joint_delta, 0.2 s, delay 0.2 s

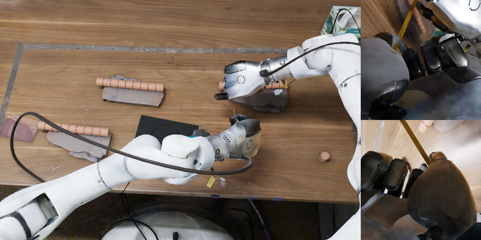R joints 10 -45 -68 -65 -113 57 -63, 579 -160 107, 36 14 -92, 11 -99 -11, 16, tips -18 -152 238, -19 -175 238, -3 -143 149, 20 -139 146, 38 -145 136. L joints 28 18 59 -116 100 -33 -38, 452 -177 131, 66 6 -75, 24 -96 13, 0, tips -15 155 233, -17 162 232, -4 148 149, 15 150 144, 34 154 132. Camera -6 -53 1114, 44 2 -90, 5 -100 0

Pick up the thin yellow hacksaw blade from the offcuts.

R502496495496505498505531t494514504i496482505 L500500501499500500500500m500500500
